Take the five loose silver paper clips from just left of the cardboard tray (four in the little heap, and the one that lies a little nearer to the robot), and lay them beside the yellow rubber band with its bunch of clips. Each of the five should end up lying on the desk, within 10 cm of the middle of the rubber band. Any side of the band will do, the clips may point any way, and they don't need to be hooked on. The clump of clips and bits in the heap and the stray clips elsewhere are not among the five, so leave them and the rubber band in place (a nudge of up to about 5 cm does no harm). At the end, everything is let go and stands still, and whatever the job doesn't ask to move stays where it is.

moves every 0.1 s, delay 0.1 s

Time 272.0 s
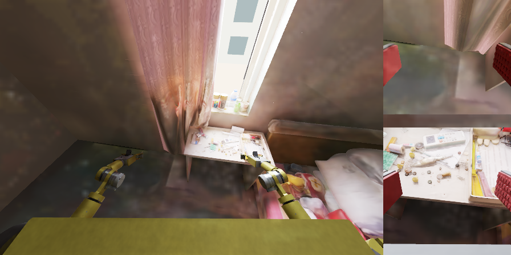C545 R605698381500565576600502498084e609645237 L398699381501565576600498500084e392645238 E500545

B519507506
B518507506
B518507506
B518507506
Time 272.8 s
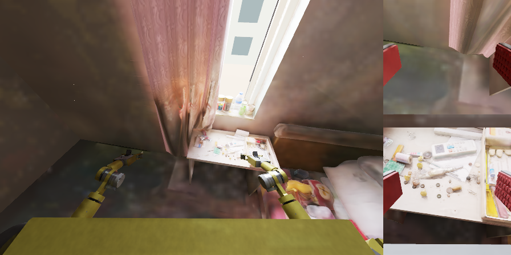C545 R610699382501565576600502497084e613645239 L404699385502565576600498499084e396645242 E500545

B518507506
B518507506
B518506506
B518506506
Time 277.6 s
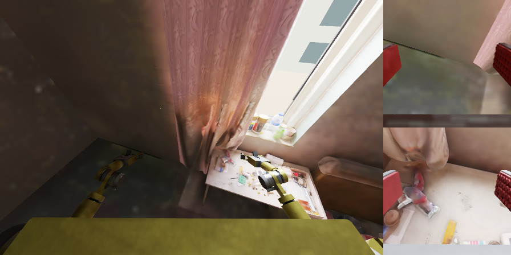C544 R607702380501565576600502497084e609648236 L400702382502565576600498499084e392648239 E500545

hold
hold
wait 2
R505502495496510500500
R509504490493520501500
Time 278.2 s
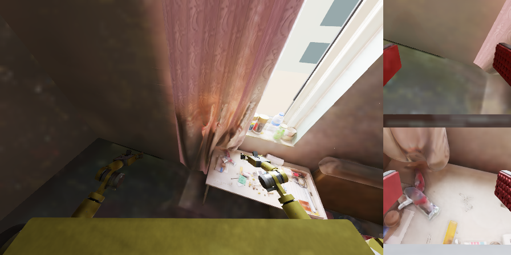C544 R608702379504566575600502494084e607648237 L400702382502565576600498499084e392648239 E500545

R512505484491527503488e456498516
R515508476488532505488e463495525
R522510469487536506479
R525513463487541509489
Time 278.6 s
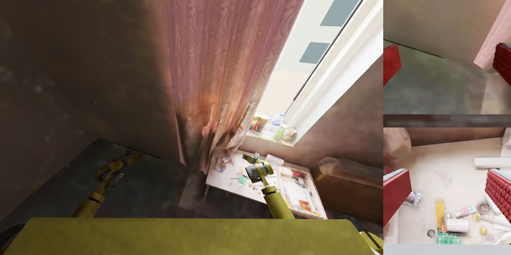C544 R615706369529578555587502451068e589646245 L400702382502565576600498499084e392648239 E500545

R527515460488544512483e488487542
R530513461490545514489e508489544
R534512461492545515488
R533512462495546516500
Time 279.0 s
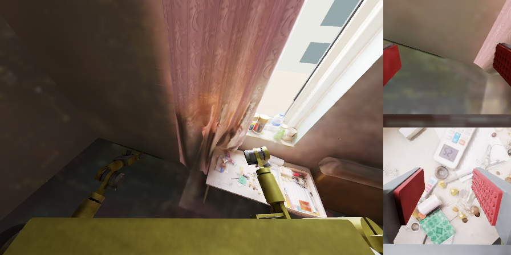C544 R628713350536592516536502407046e584641261 L400702382502565576600498499084e392648239 E500545

R532512462499544517500e526495520
R532513461501542516500e533501507
R534512464503538513500
R530512467505535512500
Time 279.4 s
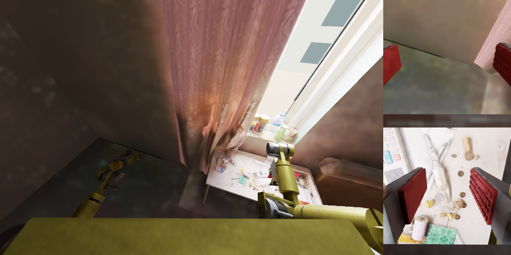C544 R641719333514599497470501405043e592639270 L400702382502565576600498499084e392648239 E500545

R524511470504529510500
R521509475504523508500
R516511481503512504500e514506486
R512512486e512507484
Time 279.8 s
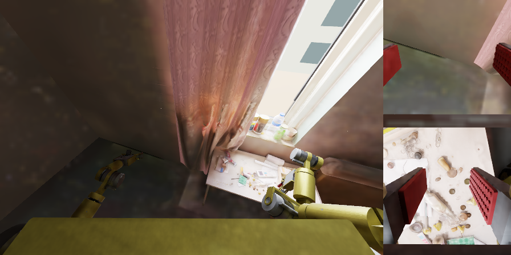C544 R649723322499600500437499423043e597639268 L400702382502565576600498499084e392648239 E500545

R507511492
R502509497
R500504499
hold
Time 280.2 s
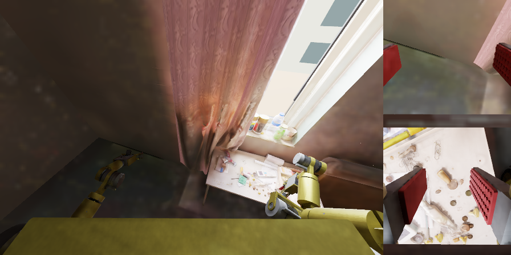C544 R652728319499600501435500424043e600641264 L400702382502565576600498499084e392648239 E500545

hold
hold
R503503500500502500473
R506506500500503500473
R511510499499504499483
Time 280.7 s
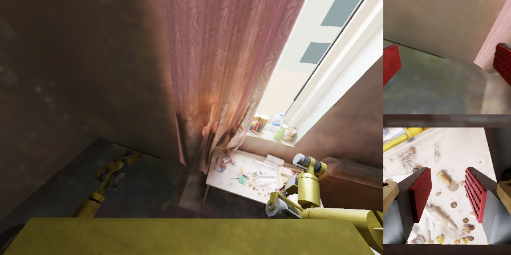C544 R653729319499600501434500425024e600641264 L400702382502565576600498499084e392648239 E500545

R514514499499505499500
R512517499500504500505
R510518498500503500500
R506516498
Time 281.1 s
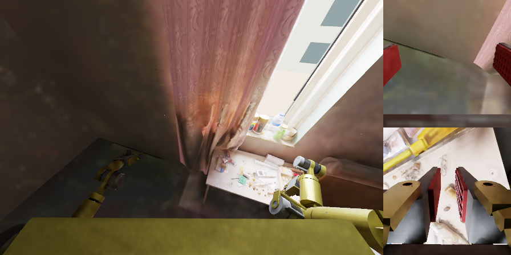C544 R657735319500600500429500429014e604641264 L400702382502565576600498499084e392648239 E500545

R502513499
R501510500
R500507500
R500503500
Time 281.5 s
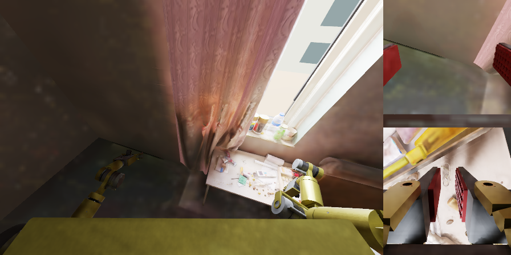C544 R659741318500600500428500430014e606641264 L400702382502565576600498499084e392648239 E500545

hold
hold
hold
R500502501
R500505502
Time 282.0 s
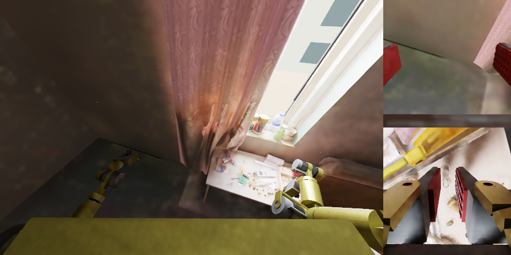C544 R659742318500600500428500431014e607641264 L400702382502565576600498499084e392648239 E500545

R500505501
R500505500
R500504500
R500502500
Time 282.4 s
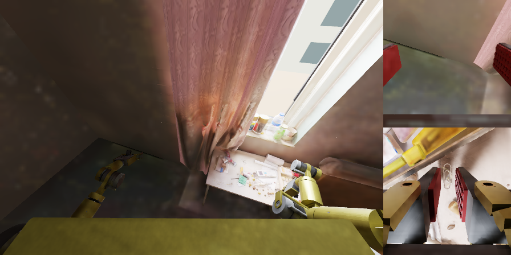C544 R659744319500600500428500430014e607640265 L400702382502565576600498499084e392648239 E500545

R501501500
hold
hold
hold
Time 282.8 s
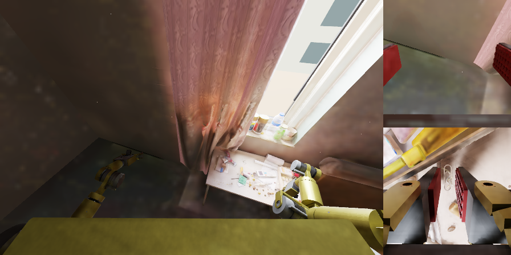C544 R659744318500600500428500431014e608640265 L400702382502565576600498499084e392648239 E500545

hold
hold
R500501500
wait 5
R500501500
R500502500
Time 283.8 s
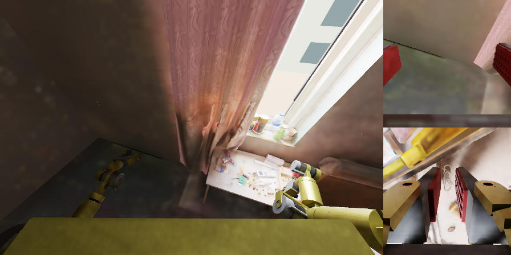C544 R659745318500600500428500430014e608640265 L400702382502565576600498499084e392648239 E500545

hold
hold
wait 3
R500501500
hold
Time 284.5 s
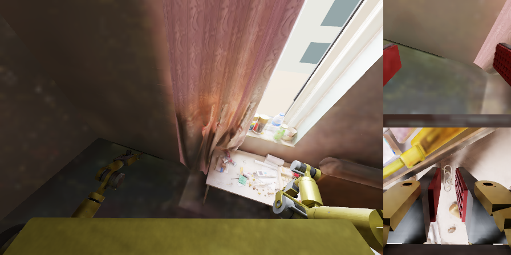C544 R659745318500600500428500430014e608640265 L400702382502565576600498499084e392648239 E500545

hold
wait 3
R500501500
hold
hold
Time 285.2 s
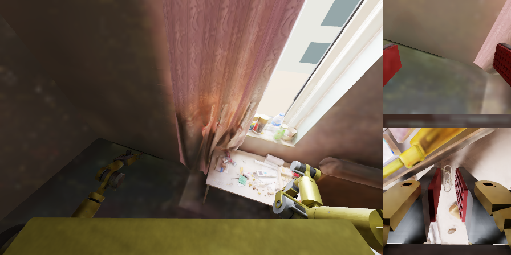C544 R659745318500600500428500431014e608640265 L400702382502565576600498499084e392648239 E500545

hold
hold
R500501500
R500502500
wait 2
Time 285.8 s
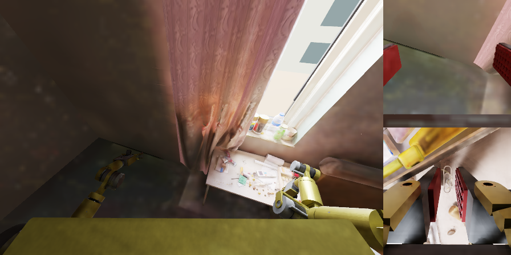C544 R659746318500600500428500431014e608640265 L400702382502565576600498499084e392648239 E500545

hold
hold
hold
R500501500
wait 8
R500499500500501501495
R500500500500501501495
R500500500500500500495
R500499500500500500495
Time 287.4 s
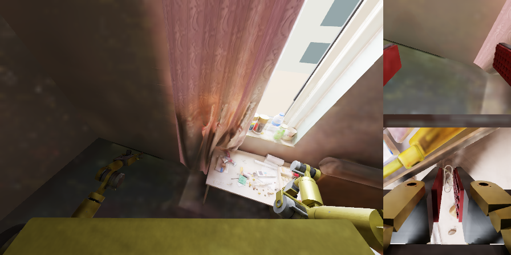C544 R659746319499600500428500431010e608640265 L400702382502565576600498499084e392648239 E500545

R500499500500500500495
R500500500500500500495
R500500500500500500495
R500499500500500500495
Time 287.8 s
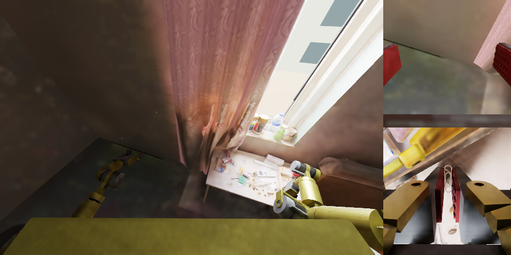C544 R659746319499600500428500431007e608640265 L400702382502565576600498499084e392648239 E500545

R500500500500500500507
hold
hold
hold
R500497500
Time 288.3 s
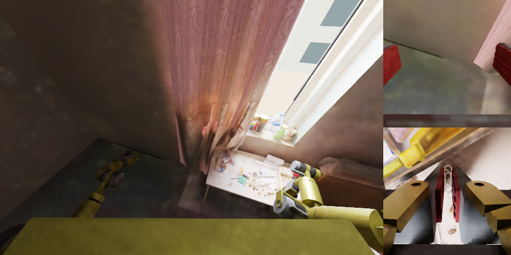C544 R659746319499600500428500431007e608640265 L400702382502565576600498499084e392648239 E500545

R500495500
R500490500
R500484500
R500483500
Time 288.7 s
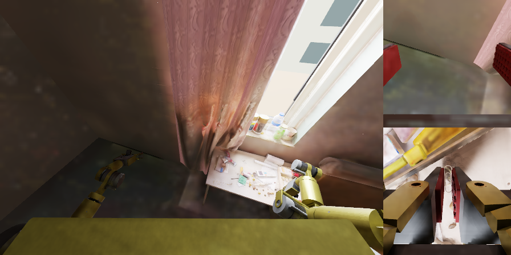C544 R659742319499600500427500431007e608640265 L400702382502565576600498499084e392648239 E500545

R500483500
R500488500
R500493501
R500497500
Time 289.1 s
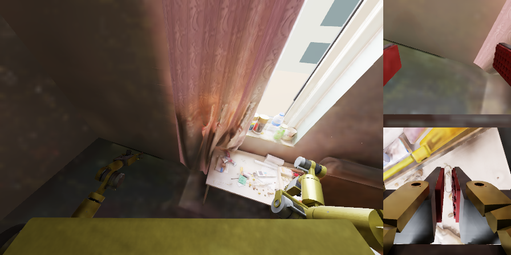C544 R659737319499600500427500431007e606640265 L400702382502565576600498499084e392648239 E500545

hold
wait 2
R495496502500497500500
R491491503500495500500
R478491506500488500500
